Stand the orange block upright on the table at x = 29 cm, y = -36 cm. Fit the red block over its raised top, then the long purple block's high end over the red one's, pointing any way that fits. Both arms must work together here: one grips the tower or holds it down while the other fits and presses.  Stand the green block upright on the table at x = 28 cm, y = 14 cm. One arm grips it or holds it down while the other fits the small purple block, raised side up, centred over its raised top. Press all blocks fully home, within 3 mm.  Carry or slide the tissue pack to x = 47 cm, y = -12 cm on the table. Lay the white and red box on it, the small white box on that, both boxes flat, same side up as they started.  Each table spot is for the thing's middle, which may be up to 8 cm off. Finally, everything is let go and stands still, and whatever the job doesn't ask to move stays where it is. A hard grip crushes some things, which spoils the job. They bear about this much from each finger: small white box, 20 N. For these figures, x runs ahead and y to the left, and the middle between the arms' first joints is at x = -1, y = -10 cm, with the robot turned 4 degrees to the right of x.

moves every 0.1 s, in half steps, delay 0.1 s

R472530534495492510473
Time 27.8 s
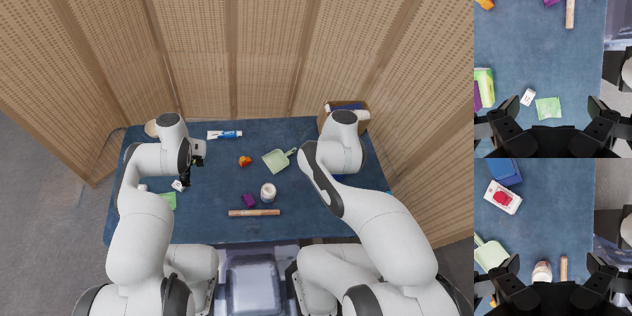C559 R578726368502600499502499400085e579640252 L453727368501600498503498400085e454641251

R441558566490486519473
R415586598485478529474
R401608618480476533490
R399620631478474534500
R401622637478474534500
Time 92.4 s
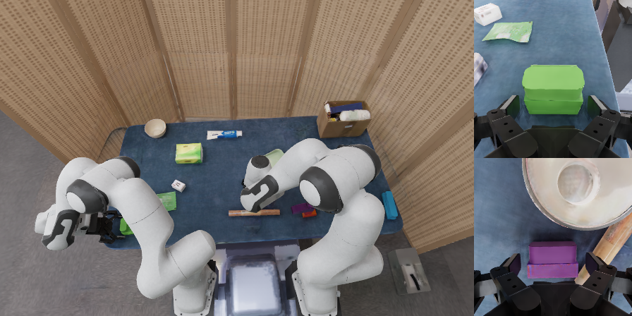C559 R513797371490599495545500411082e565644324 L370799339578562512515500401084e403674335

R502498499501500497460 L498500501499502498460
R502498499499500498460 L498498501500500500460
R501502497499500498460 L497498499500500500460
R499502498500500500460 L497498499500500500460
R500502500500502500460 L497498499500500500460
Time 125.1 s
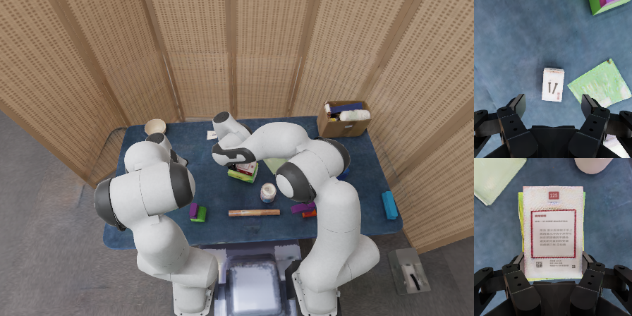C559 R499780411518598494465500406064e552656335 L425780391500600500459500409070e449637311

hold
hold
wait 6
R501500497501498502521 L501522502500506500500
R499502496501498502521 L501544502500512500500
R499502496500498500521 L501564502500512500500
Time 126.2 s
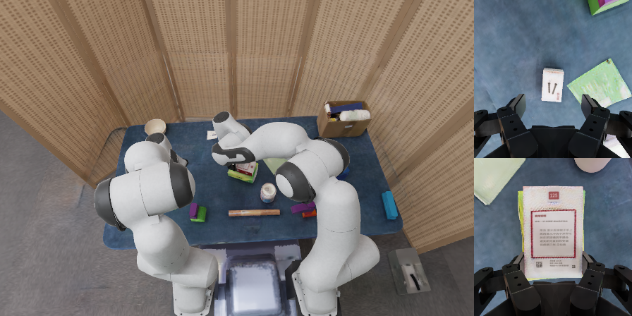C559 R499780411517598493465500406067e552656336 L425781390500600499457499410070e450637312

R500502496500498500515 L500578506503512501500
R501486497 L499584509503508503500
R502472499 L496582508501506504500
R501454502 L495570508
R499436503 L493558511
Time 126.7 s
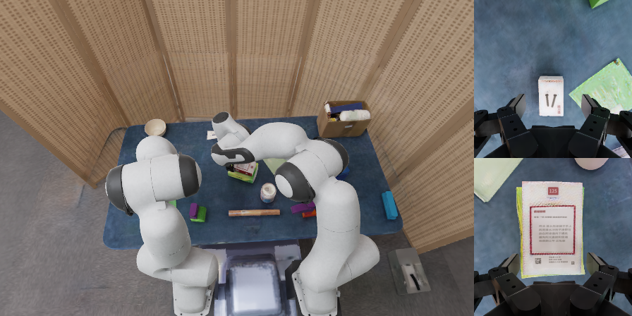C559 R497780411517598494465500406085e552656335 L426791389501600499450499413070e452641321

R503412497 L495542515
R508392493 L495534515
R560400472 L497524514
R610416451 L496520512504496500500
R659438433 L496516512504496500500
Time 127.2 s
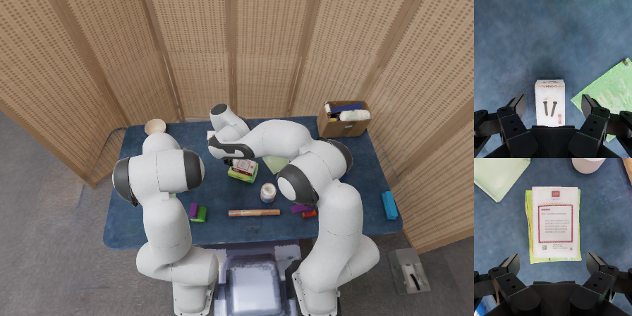C559 R498767412516599495465500406085e555651330 L425797389500600498449498414070e453644327

R694452418 L495512510505498502500
R706458411 L495512510
R702458406 L495512510
R697458404 L498512507
R691458404 L500510504
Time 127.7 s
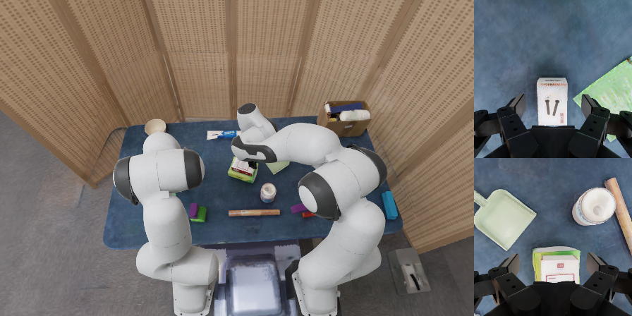C559 R527762404517598492465499406085e565641317 L425798390500600499450499413070e453645328

R685460406 L499506503
R679462408
R655468417 L499496503
R632472424 L501496502
R599478438 L500496500
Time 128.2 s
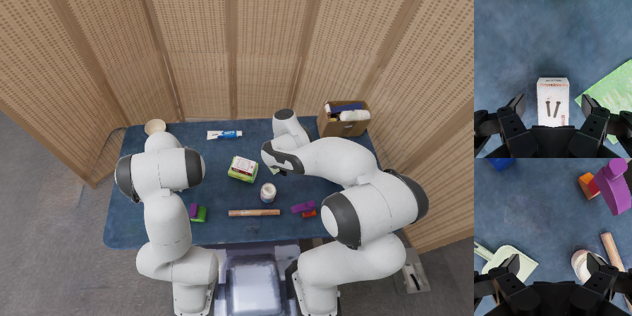C559 R558756392517598492465499406085e574634298 L425799391499600500450499413070e453646329

R575484449
R553488459
R539492466
R528494473
R523494476
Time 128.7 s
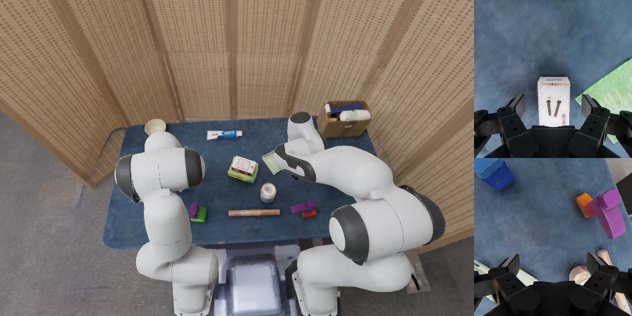C559 R568754387516598493464499407085e577633289 L425799391499600500450499413070e453646329

R522494479
R520494480
R519494482
R514494486
R508496493
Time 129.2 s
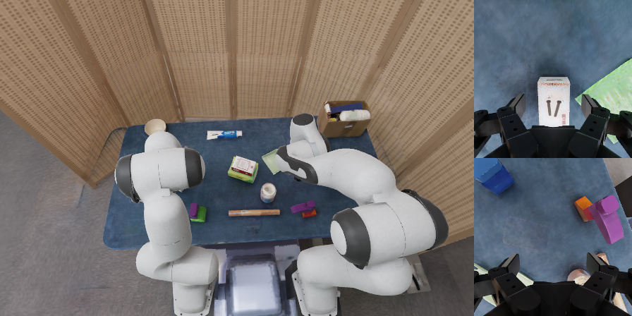C559 R570754385516598493465499406085e577633287 L425799391499600500450499413070e453646329

R503498497
hold
R500502504
R500502506
R500502506
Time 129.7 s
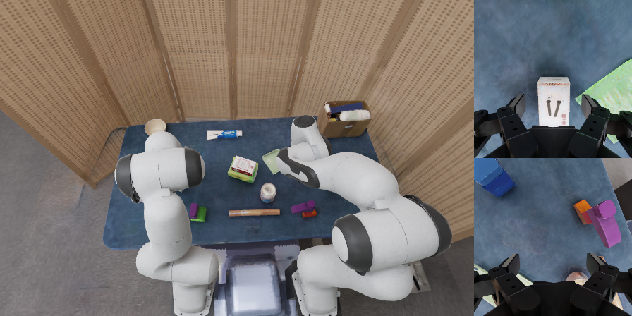C559 R570753384517598494467500406085e577633285 L425799391499600500450499413070e453646329

R500502504
R498504505
R498502505 L501498497
R498502505 L502498499
R500502504 L504498499
R500502504 L504498499
R500502504 L504498499
R498502505 L503498497
R498504505 L503498497
R499504503
R499504503
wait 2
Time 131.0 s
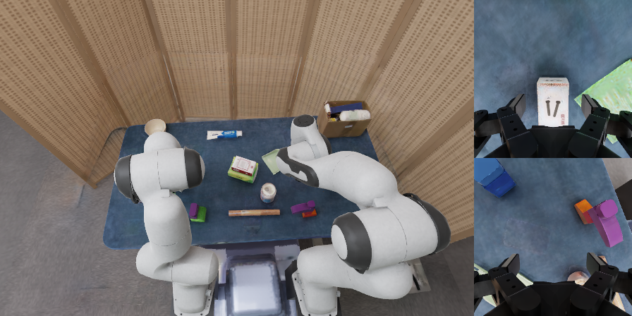C559 R570754385517598494466500406085e577633286 L425799391500600500450500413070e453645329

hold
hold
hold
hold
L501500502500500500465
L501500502500500500465
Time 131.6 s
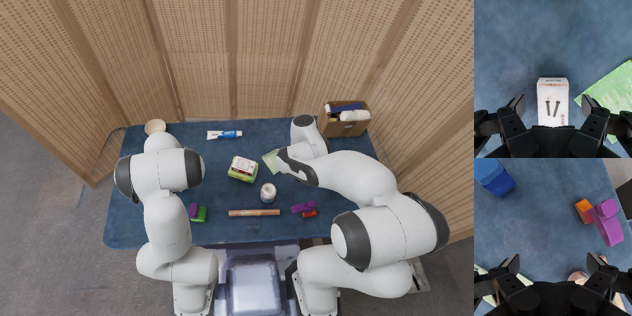C559 R570754385517598494466500406085e577633286 L425799391500600500450500413068e453645329

L501500502500500500467
L501500502500500500482
hold
hold
hold
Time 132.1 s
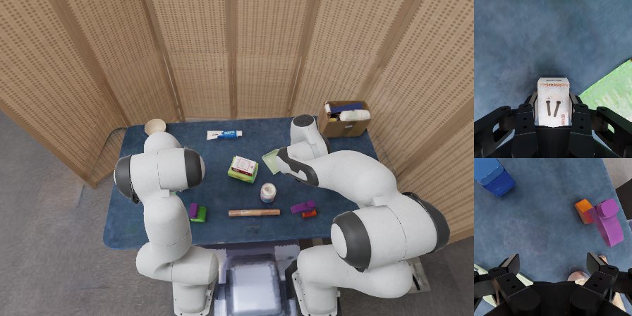C559 R570754385517598494466500406085e577633286 L425799391500600500450500413035e453645328

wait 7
L498472501
L498442501
L512420504
L525406506500496500500
L577412512502492499500
L619426516502490499500
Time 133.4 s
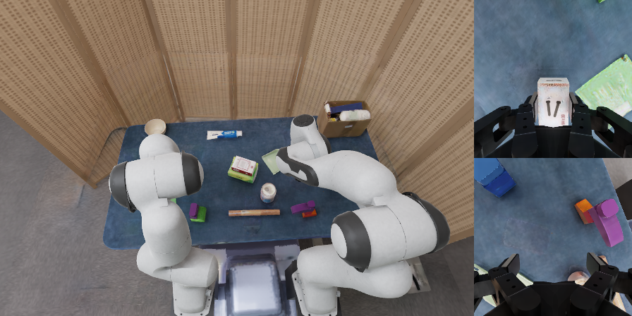C559 R570754385517598494466500406085e577633286 L427789393500600499450499413035e453641321

L649440517501490502500
L663450519500490504500
L663454521500488504500
L656454525501488504500
L650452532501488504500
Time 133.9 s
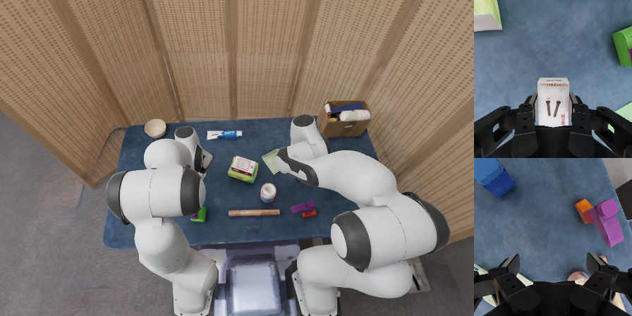C559 R570754385517598494466500406085e577633286 L456778397502600499455500411035e456637310

L646450538500488506500
L642450539500488506500
L643452541500488506500
L637458541500488506500
L631464543501488508500
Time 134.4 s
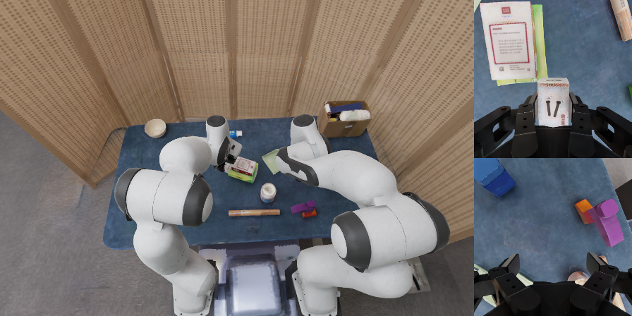C559 R570754385517598494466500406085e577633286 L487767401503600499460501408035e461637308

L607488541501490508500
L586510543501490508500
L554536537501492508500
L531550533499494509500
L514554527499494509500
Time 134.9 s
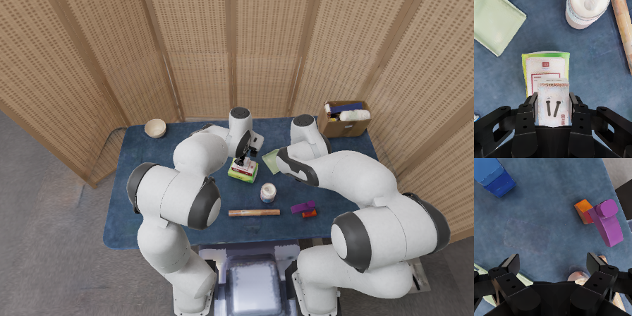C559 R570754385517598494466500406085e577633286 L507761404503600500463501407035e466638310

L505550526500494506500
L503546525502494506500
L505542524503496503500
L505536524503496503500
L505534524505496502500
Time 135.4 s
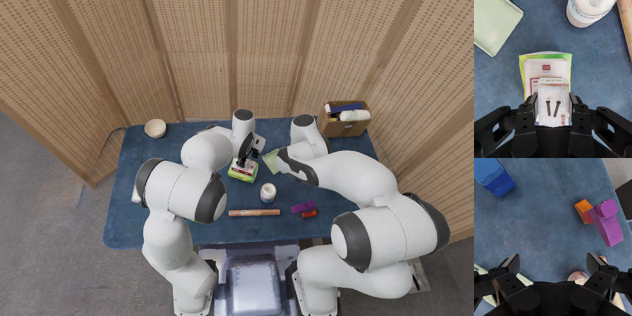C559 R570754385517598494466500406085e577633286 L507766405500600498463498407035e469639314

L505532524505496502500
L506532523505496502500
L506532521503496503500
L506532521503496501500
L506530521504496500500
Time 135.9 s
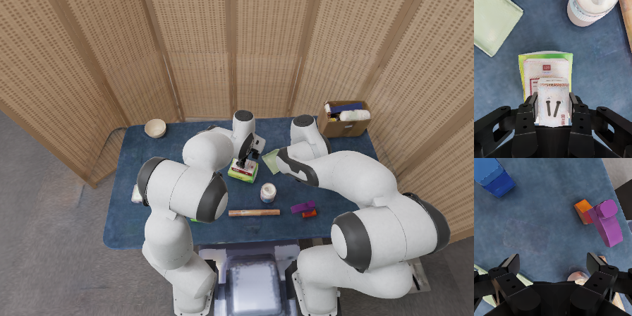C559 R570754384517598494466500406085e577633286 L507768405500600498463498407035e469640314

L506528521504496500500
L506526521504496500500
L505526519504496500500
L505524519504496500500
L504524518
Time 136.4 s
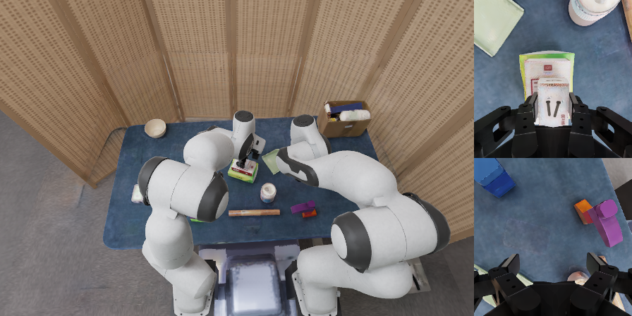C559 R570754384517598494466500406085e577633286 L508769406500600499463499407035e470640315

L503518514
L502508510
L500500506
L497498503
L497498499
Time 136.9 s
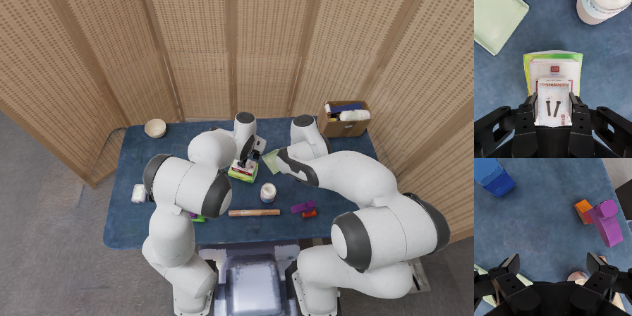C559 R570754384517598494466500406085e577633286 L508772408500600500465500406035e471642318

L497498499
L499498496
L499498496
L499498496
L499498496
L499498496
L499498496
L499498496
L499498496
L499498496
L499498496
L499498496
L499498496
L499498496
L499498498498500501535
L500500500498500501535
L500500500498500501533
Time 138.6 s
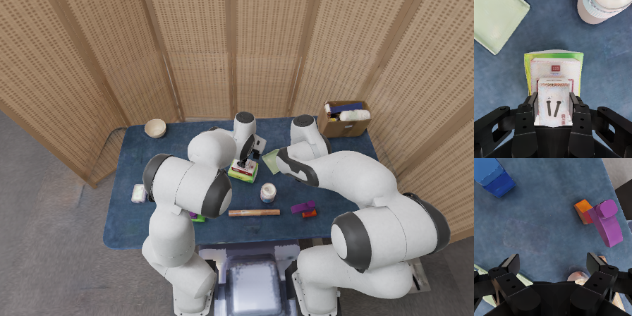C559 R570754384517598494466500406085e577633286 L508772408500600500465500406049e471642318

L500500500498500501521
L500488500498500501509
L500476500
L501462502
L501450502
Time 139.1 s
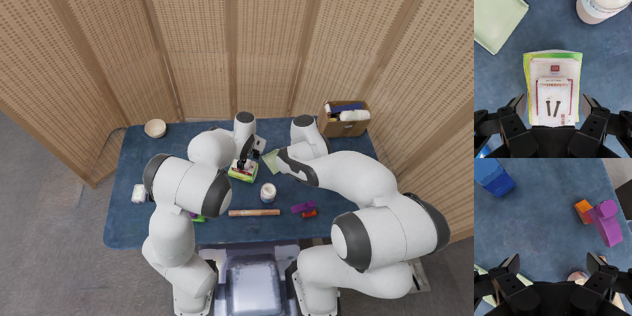C559 R570754384517598494466500406085e577633286 L508771408500600500465500406070e471641317

L499428503
L498412501
L489386504
L481368507
L473370508
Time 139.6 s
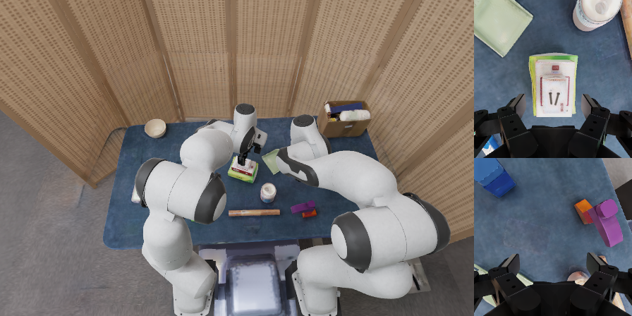C559 R570754385517598494466500406085e577633286 L509757408501600498465499406070e467639312

L471380509
L473408508
L477432506
L481458507502500506500
L485474506502500506500
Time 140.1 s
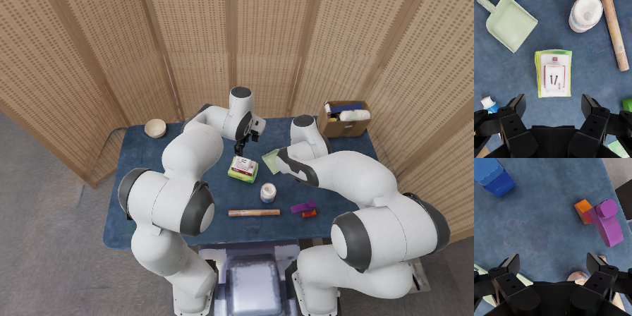C559 R570754385517598494466500406085e577633286 L506740409502600499465500406070e462636305

L487484505502500506500
L487488505502500506500
L487490505502498506500
L487490505
L487490505
L491490503
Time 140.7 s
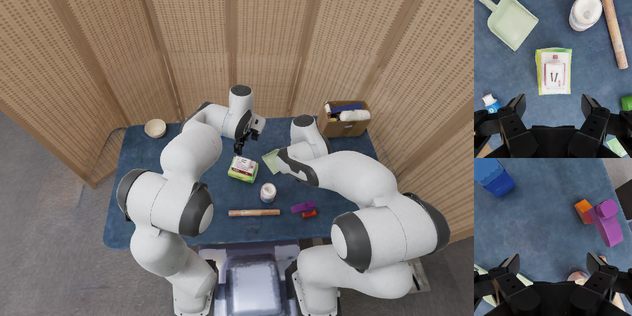C559 R570754385517598494466500406085e577633286 L506739409501600500465500406070e461636305

L494492502
L498494501
hold
hold
hold
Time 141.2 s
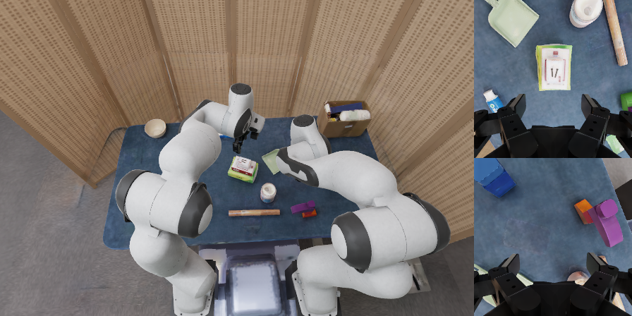C559 R570754385517598494466500406085e577633286 L505738410500600500466500406070e461636304

hold
hold
hold
hold
hold
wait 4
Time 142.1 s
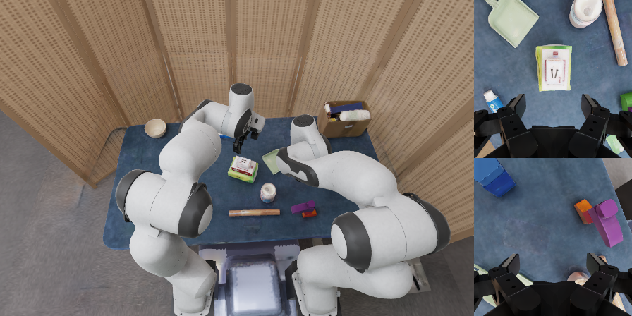C559 R570754385517598494466500406085e577633286 L505738410500600500466500406070e461636304

hold
hold
hold
hold
hold
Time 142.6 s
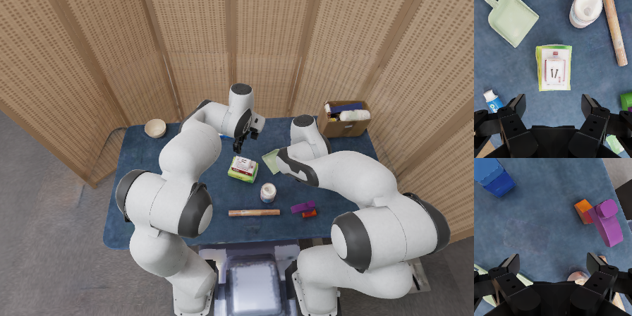C559 R570754385517598494466500406085e577633286 L505738410500600500466500406070e461636304

hold
hold
hold
hold
hold
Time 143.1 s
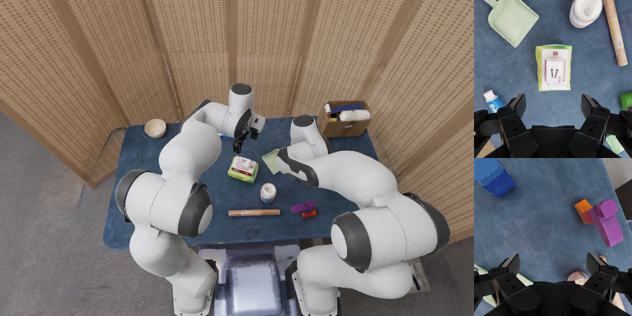C559 R570754385517598494466500406085e577633286 L505738410500600500466500406070e461636304

done
